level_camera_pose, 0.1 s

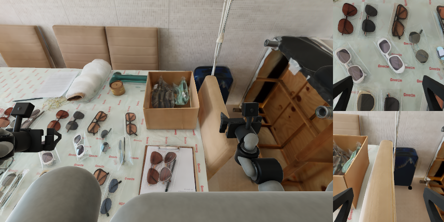R 257 457 422, -1 18 98, 100 -4 1, 89. L -410 461 324, 0 74 67, 100 0 0, 89. Base. Camera 683, 0 72 70, 100 0 0
R564614356499518598600496501089 L398615331500574567600500500089 B500500500

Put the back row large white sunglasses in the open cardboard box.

R564614356499519598600496501089 B509495500
